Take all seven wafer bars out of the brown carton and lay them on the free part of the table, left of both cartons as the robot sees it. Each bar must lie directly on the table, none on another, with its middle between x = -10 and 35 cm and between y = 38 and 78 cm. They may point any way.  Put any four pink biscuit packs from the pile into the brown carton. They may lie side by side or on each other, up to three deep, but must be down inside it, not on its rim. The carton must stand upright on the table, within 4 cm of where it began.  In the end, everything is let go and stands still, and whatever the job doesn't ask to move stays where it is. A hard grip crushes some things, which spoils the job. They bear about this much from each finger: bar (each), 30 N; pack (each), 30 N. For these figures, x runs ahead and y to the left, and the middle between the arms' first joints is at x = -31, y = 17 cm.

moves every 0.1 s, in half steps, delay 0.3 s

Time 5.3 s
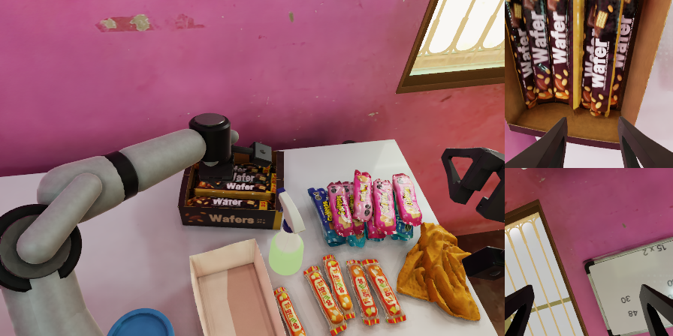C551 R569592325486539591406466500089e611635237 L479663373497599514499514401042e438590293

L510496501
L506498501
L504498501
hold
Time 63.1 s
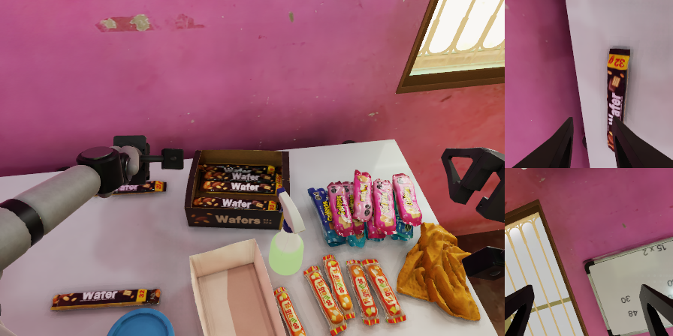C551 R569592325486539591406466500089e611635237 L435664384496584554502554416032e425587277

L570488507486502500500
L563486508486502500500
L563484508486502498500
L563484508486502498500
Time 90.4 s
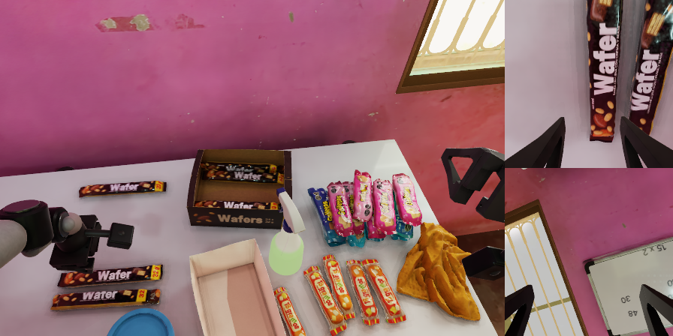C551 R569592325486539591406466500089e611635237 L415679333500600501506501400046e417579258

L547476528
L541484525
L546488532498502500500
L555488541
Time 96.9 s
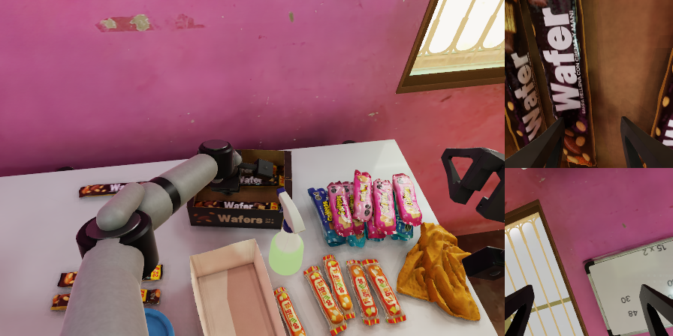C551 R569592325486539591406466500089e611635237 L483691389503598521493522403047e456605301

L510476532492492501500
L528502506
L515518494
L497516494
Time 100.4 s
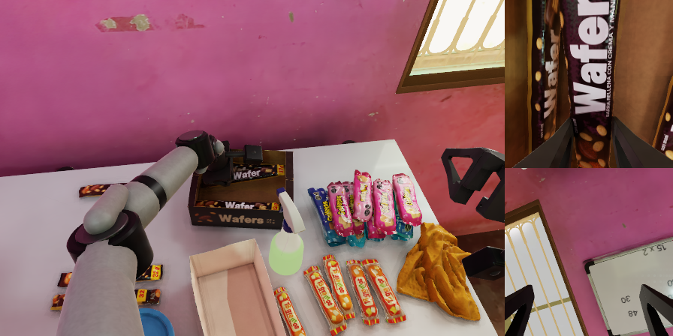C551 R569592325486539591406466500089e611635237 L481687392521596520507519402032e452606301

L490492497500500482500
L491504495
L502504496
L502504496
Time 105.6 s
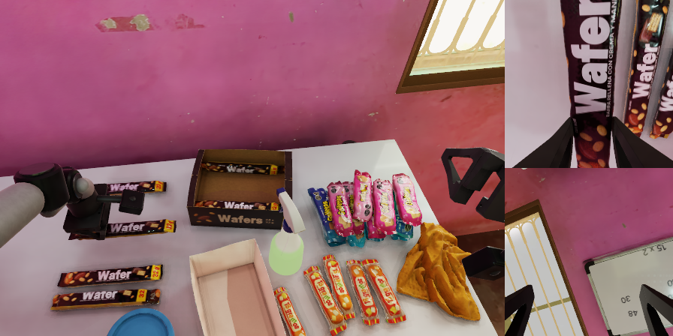C551 R569592325486539591406466500089e611635237 L417675345501600500507500400032e420581266

L481526494
L482526498
L480526497
L488522498
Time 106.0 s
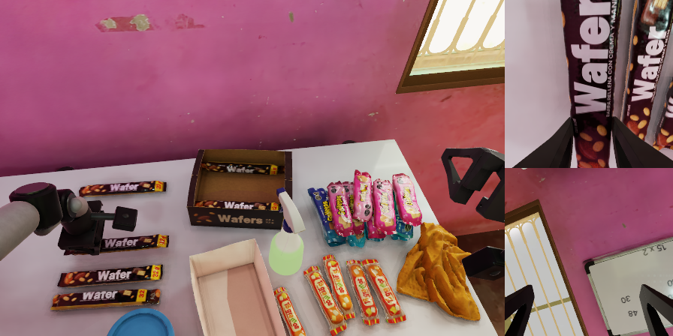C551 R569592325486539591406466500089e611635237 L413684342502600499508499400032e418585266

L490514503
L491512505
L497512508
L497512508
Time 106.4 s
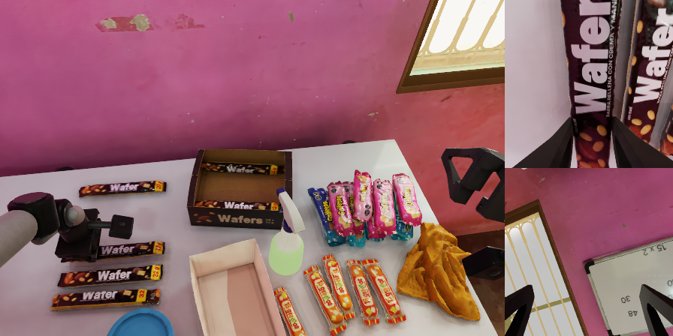C551 R569592325486539591406466500089e611635237 L410689340501600499509499400032e418587266

L497512508
L495512507
L497506508
L497498508
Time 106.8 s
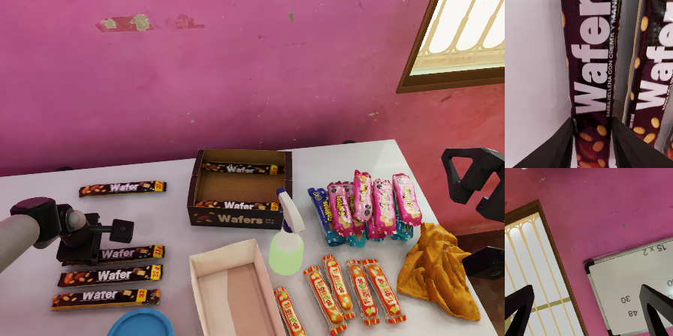C551 R569592325486539591406466500089e611635237 L410692340501600499509499400032e418589267

L499498508
L499498508
L499498508
L499498508
L497496506
L498498504
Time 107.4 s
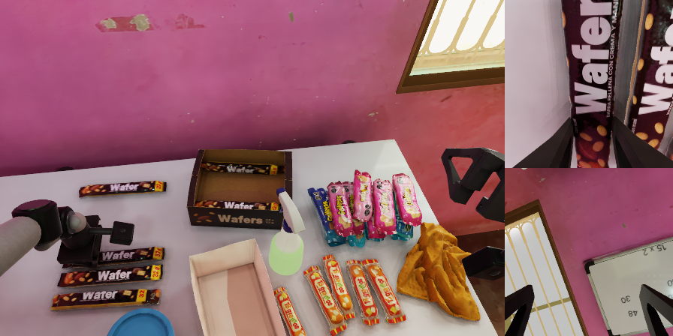C551 R569592325486539591406466500089e611635237 L409693340501600499509499400032e418590268

L498498504
L500498502
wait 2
L500498500500500500515
L500498500500500500515
L500498500500500500511
L500496500
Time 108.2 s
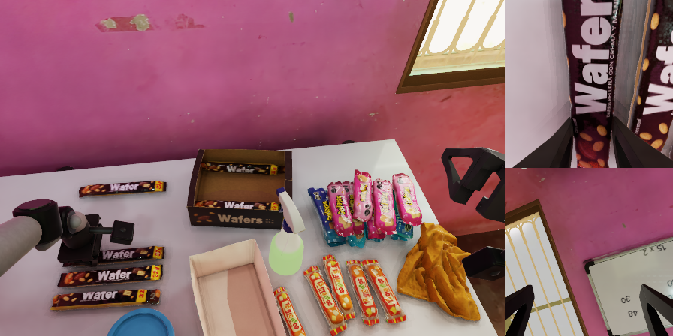C551 R569592325486539591406466500089e611635237 L409693340500600500509500400034e418590268

L500474500
L500452500
L519422508
L534408514
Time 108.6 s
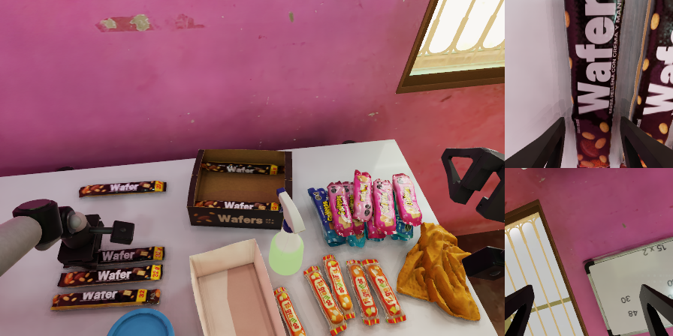C551 R569592325486539591406466500089e611635237 L409693340500600500509500400046e418589268

L561408528500502500500
L573420531
L571442529498502500500
L575458530
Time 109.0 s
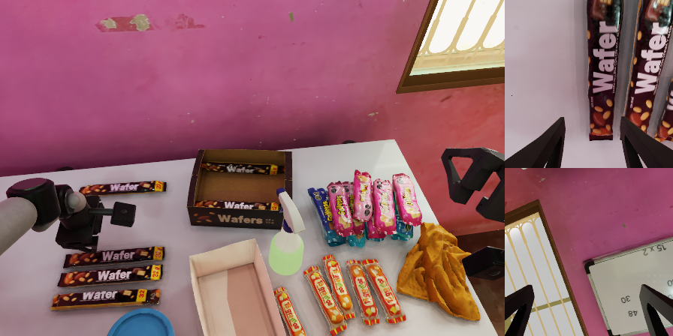C551 R569592325486539591406466500089e611635237 L414678344500600501508501400046e419583265

L550476518
L546484516498504500500
L550488518
L561488524
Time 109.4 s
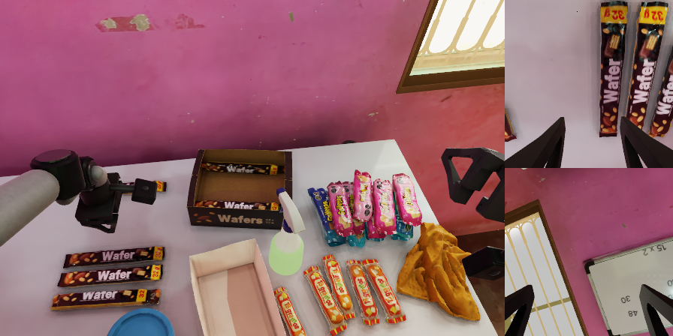C551 R569592325486539591406466500089e611635237 L426668349500600500507501400046e422578267

L569488527
L563490524
L562490522
L561490524
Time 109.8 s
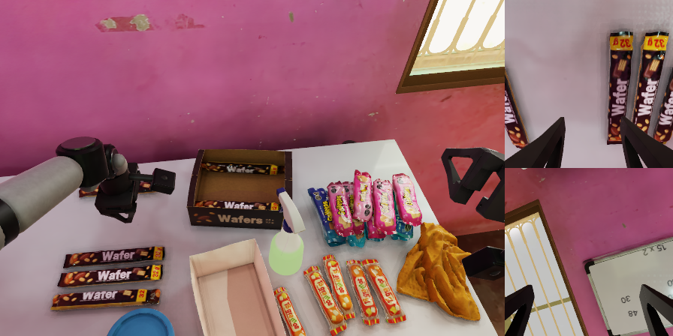C551 R569592325486539591406466500089e611635237 L434666354499600500506500400046e425578272

L559488524498502498500
L555490525
L554490523
L556492523
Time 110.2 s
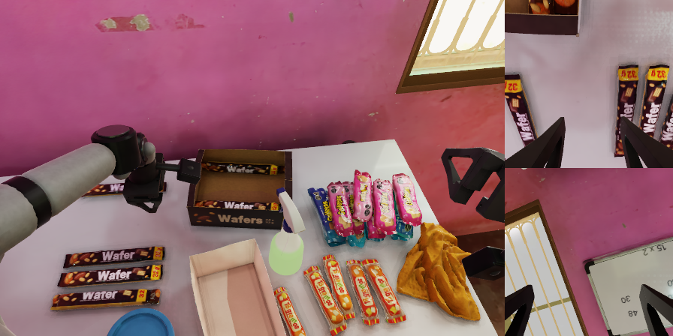C551 R569592325486539591406466500089e611635237 L446664359500600500504500400046e429579277

L558492521
L557490523498500500500
L556492523
L556492523
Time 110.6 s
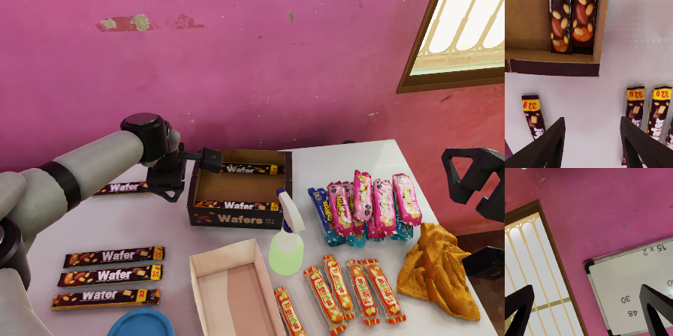C551 R569592325486539591406466500089e611635237 L457662364500600500504500400046e434580283

L556492523498502500500
L556492523
L556494523
L556496521
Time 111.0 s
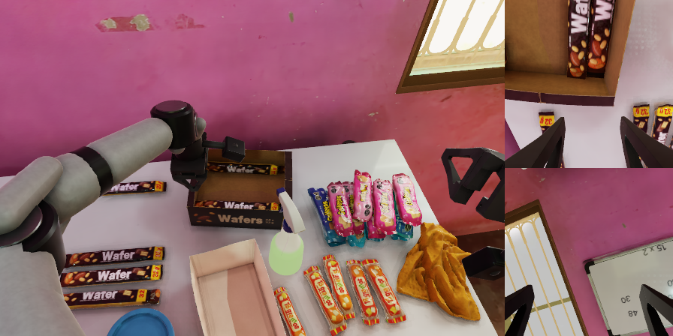C551 R569592325486539591406466500089e611635237 L468660370500600500503500400046e440581289

L552498519
L535498510
L525506507498500502500
L521512507
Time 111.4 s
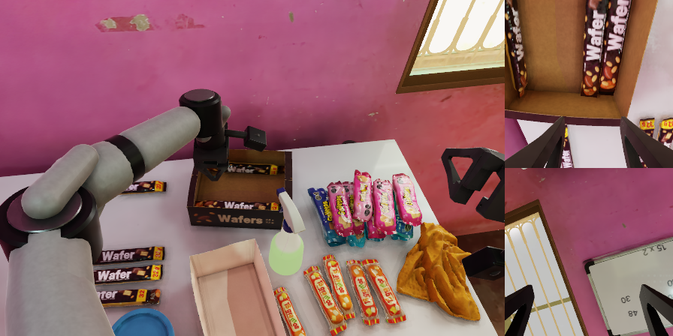C551 R569592325486539591406466500089e611635237 L478658375500600501502501400046e448582294

L521514507
L518510500
L504512499
L496514498
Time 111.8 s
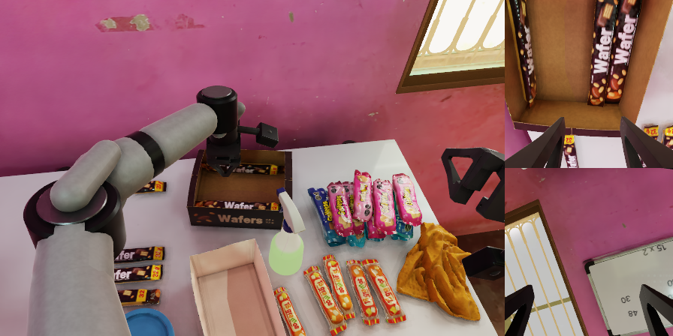C551 R569592325486539591406466500089e611635237 L484658378499600501501501400046e452584296

L494518497
L498518498
L498518500
L498518500
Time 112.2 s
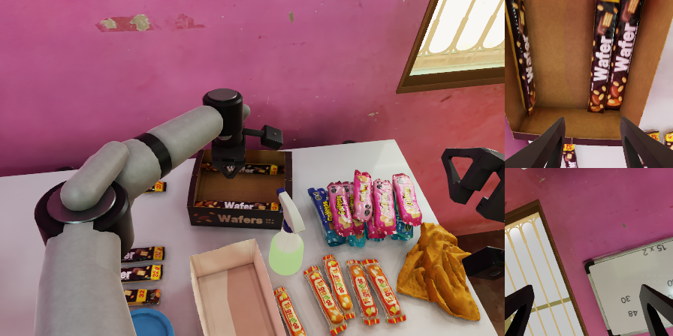C551 R569592325486539591406466500089e611635237 L485661377500600500501500400046e454585297

L498512500
L498506500
hold
hold
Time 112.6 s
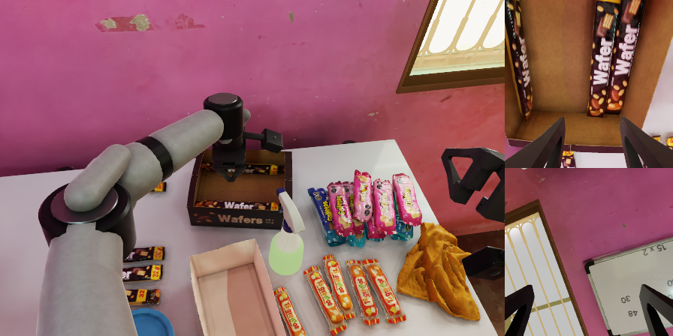C551 R569592325486539591406466500089e611635237 L485663377500600500501500400046e454586298

L496502499
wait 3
L498512500500502500500
L496522499
L492540499500506498500
L492554497500510498500
L489562495498510500500
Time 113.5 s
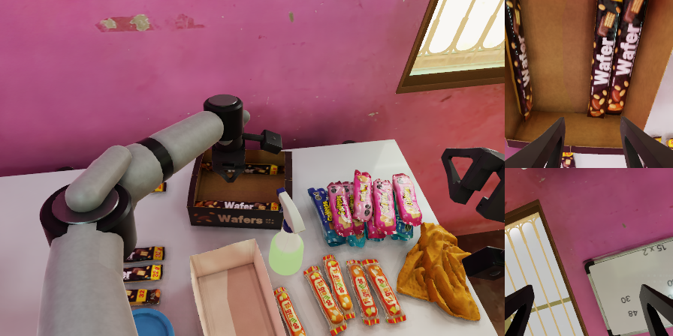C551 R569592325486539591406466500089e611635237 L485664378500600500502500400046e454587298

L486564496498508500500
L488560498500508500500
L495560495498508500500
L501560494498506500500
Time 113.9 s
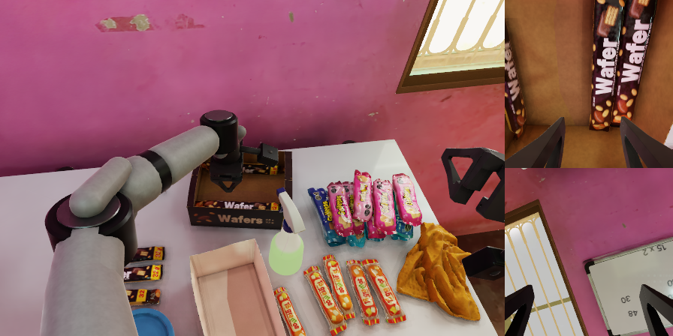C551 R569592325486539591406466500089e611635237 L483674378500600500497500400046e453593299

L504560497
L506546497
L508534497
L507516507
